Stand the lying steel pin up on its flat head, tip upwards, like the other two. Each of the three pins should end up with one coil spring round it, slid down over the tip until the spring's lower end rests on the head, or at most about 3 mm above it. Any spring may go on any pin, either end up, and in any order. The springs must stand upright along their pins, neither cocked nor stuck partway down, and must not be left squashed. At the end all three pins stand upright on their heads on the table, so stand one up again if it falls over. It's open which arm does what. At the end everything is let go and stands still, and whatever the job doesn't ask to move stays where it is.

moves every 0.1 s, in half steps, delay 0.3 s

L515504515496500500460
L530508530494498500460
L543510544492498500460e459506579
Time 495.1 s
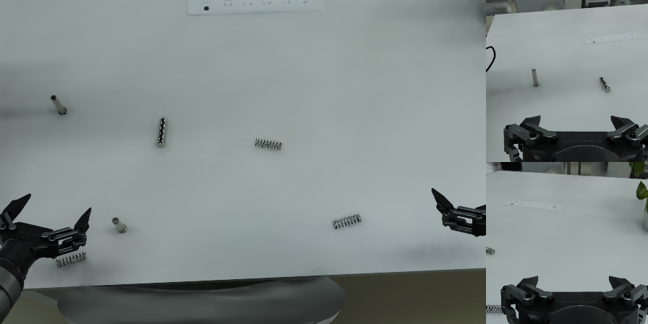C568 R587710327476557579596501529103e631659182 L424713322519558579597500477104e394666173

L551514549488498501460e454504597
L532510536492500504472
L534508536492500502485
L541518544488498501500e456478607
L526508533494500502500e463468578
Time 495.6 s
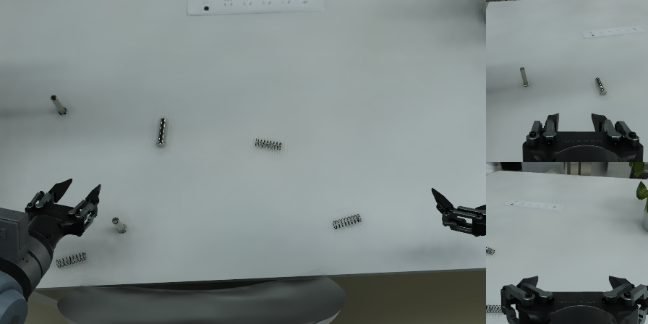C568 R587710327476557579596501529103e631659182 L433716330517564575598499479044e388668188

L522508531492498504500
L534516538488496503500
L541512548488498501500
L535516546488496503500e494484607
L529514544488496505500
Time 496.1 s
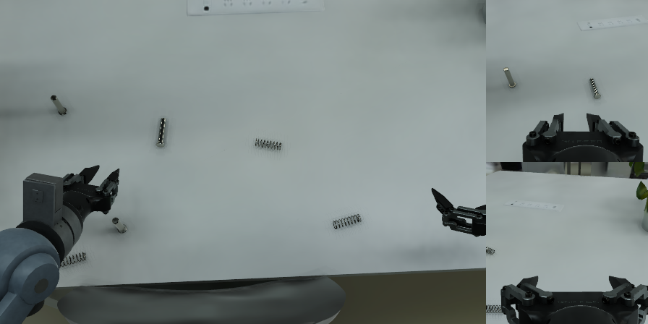C568 R587710327476557579596501529103e631659182 L442719338515571569598498481035e382666209

L528514540488496505500
L526514536488496503500e511486585
L524516535488496503500e511480581
L516514533488496505500
L518516529488496503500
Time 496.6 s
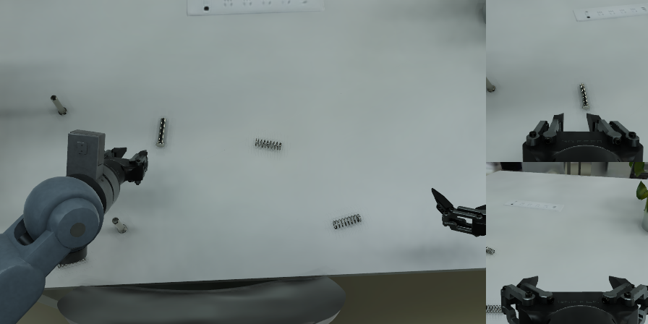C568 R587710327476557579596501529103e631659182 L452724348512579560599497484035e383666233

L507510518492498502500e507478544
L503510516492498502500e505474542
L503510516490496503500
L505508514492496502500
L503510510492496502500
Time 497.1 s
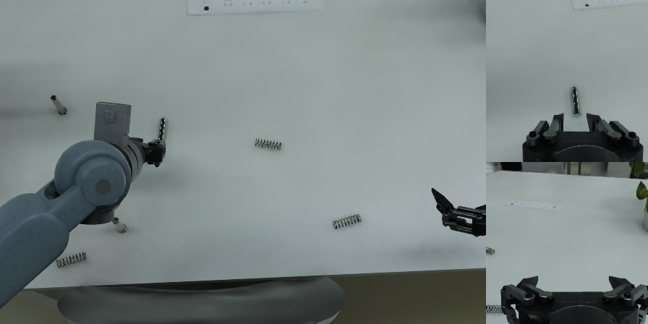C568 R587710327476557579596501529103e631659182 L457728354509585552599498487035e387662250

L502512508492496502500e504470538
L503510510492498502500e502464538
L497508512490498505500
L497510510488496505500
L498510506490496503500e510474533
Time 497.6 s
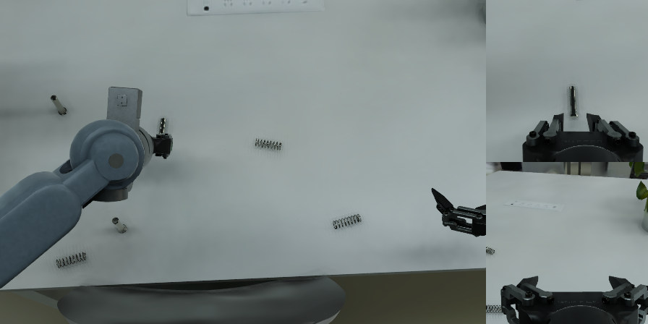C568 R587710327476557579596501529103e631659182 L459731356506589546599498490035e389659258

L496506504490496503500e504462532
L492500506496496502500
L494498506
L496502500
hold
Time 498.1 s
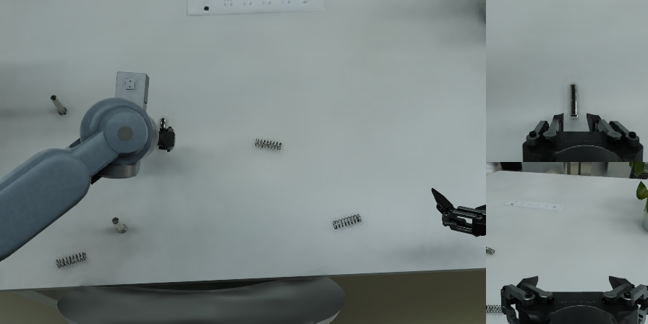C568 R587710327476557579596501529103e631659182 L459733357503593538600500492035e392654265

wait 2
L501514518
L502524538
L502532530e518488529
L495534516e509478523
L495522510
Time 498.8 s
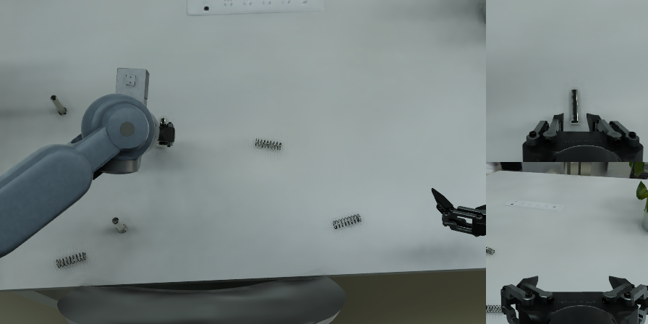C568 R587710327476557579596501529103e631659182 L460734360503592538600500493035e393653267

L498514508
L500506506500500500465
L500504502500500500465e501484510
L498502500498500500477e500482508
L498500500498500502490
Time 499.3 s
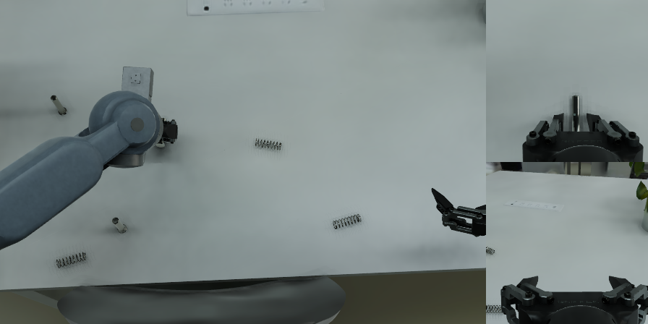C568 R587710327476557579596501529103e631659182 L460740363503592538600500493029e395652271

L498500500500500502490
L500502498500500500490
L502492498496508500490
L504482496492514500490
L508474498486522501490
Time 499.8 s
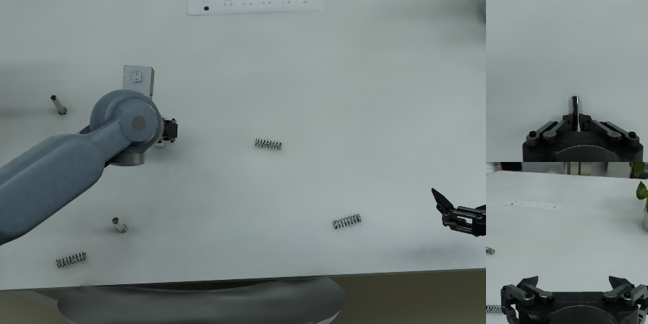C568 R587710327476557579596501529103e631659182 L459740364502593538600500493011e396648273

L510470497484530501490e526320571
L493470510497564518490
L481482515510594531490
L478494503510606535490e558390533
L486496499508606534490e554418525
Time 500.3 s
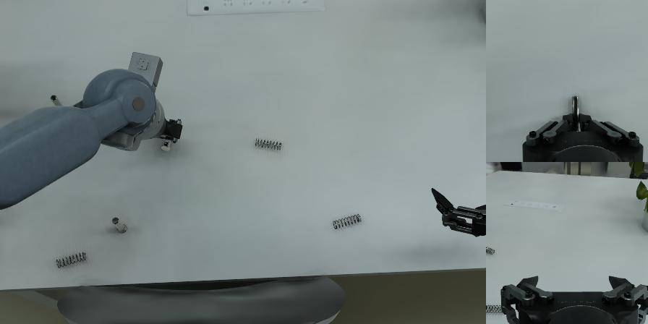C568 R587710327476557579596501529103e631659182 L464737361510596527595498469011e399629280

L490494503508604532490
L494494504508602530490
L504490498499572516490
L513486491488542503490
L516486495486534499490
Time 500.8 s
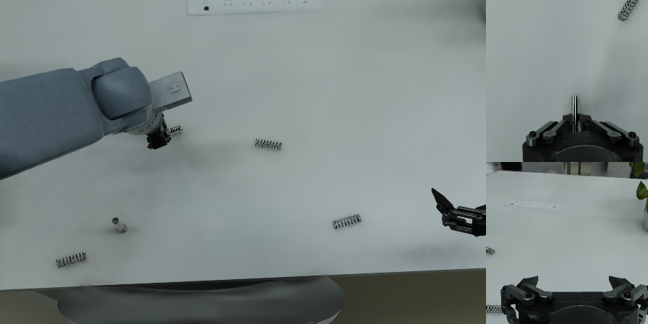C568 R587710327476557579596501529103e631659182 L462737361509596526525523406011e413604289

L514492497486532499490
L514498499486532497490
L512504499486534495490
L506508502488534493490e511534513
L504508504488532493490e511542513
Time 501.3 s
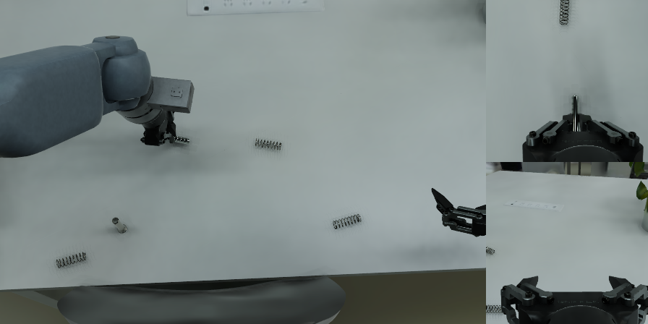C568 R587710327476557579596501529103e631659182 L467735356516598507480511403011e421601293

L504508506487532491490
L505506510489532491490
L499506512489532489490
L499504512489532487490
L497502514493526488490
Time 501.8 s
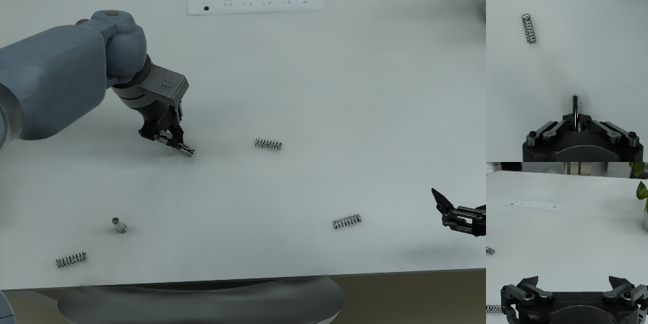C568 R587710327476557579596501529103e631659182 L469738354522597489452501412011e425609296

L499500514495522488490e512558505
L501502512498512494490e502546502
L501508512
L502502508502498498524
L500500504500500500524
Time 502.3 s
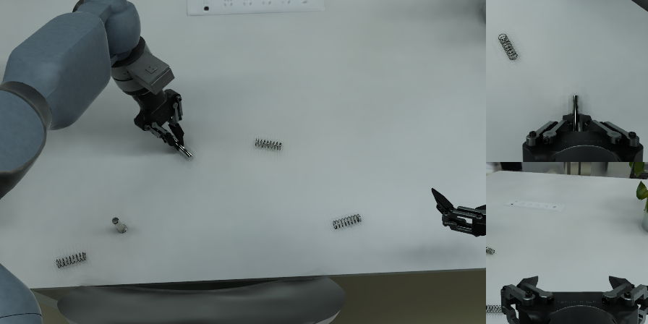C568 R587710327476557579596501529103e631659182 L469740354527593474431499428011e430622299

L500498504500500500519
L502498502500500500506
hold
hold
hold
